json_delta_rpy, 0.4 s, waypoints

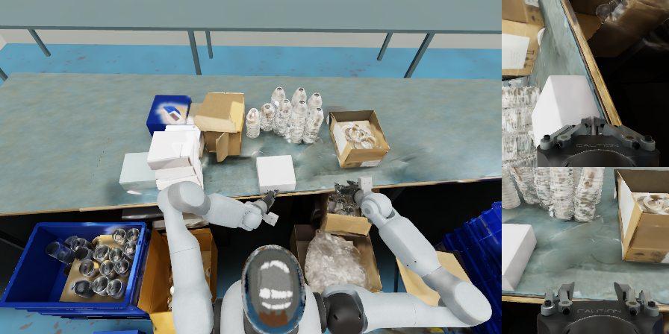R 537 -386 140, 74 6 -67, 9 -100 1, 60. L 571 -107 27, 69 -49 -53, -43 30 -85, 6. Camera -90 46 1227, 56 -2 -83, -5 -100 -1

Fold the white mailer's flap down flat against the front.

{"right": {"position": {"x": 0.0, "y": 0.0, "z": -0.1}, "rotation": {"roll": -0.1, "pitch": 0.0, "yaw": 0.0}, "grip": 0.58}, "left": {"position": {"x": -16.5, "y": 13.2, "z": 9.9}, "rotation": {"roll": 0.1, "pitch": -0.1, "yaw": 0.1}, "grip": 0.40}}
